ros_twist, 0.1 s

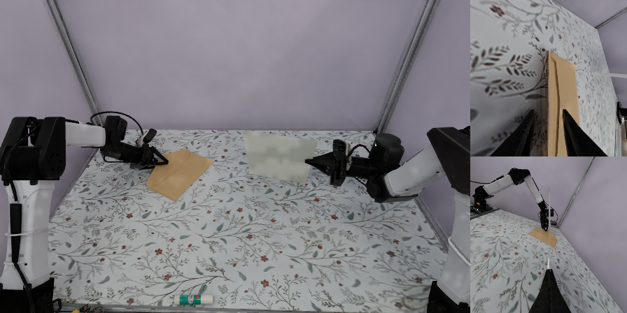R 381 -197 159, 23 97 -1, 89 -20 40, 0. L 514 273 33, 29 -74 -61, -37 -68 64, 38. Camera -175 -7 646, 76 2 -65, 2 -100 -2

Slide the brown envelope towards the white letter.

right_twist: {linear: {x: -0.001, y: 0.002, z: -0.139}, angular: {x: 0.01, y: 0.03, z: 0.00}}
right_gripper: {position: 0.000}
left_twist: {linear: {x: -0.001, y: 0.003, z: 0.005}, angular: {x: 0.00, y: 0.00, z: 0.00}}
left_gripper: {position: 0.037}
